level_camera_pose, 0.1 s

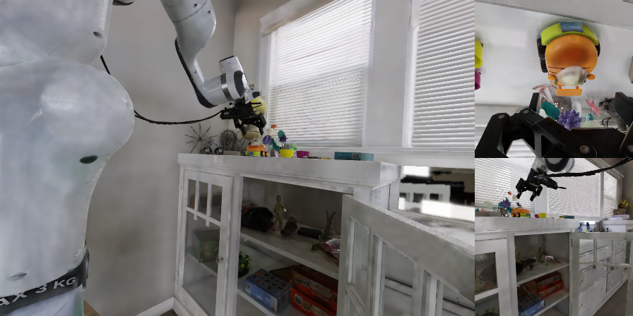R 70 -119 906, 38 73 57, -83 0 56, 88. Camera 373, 0 0 100, 100 -6 0
R518470477538573557417500556088

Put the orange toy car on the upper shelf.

R518471477538573557417500556088
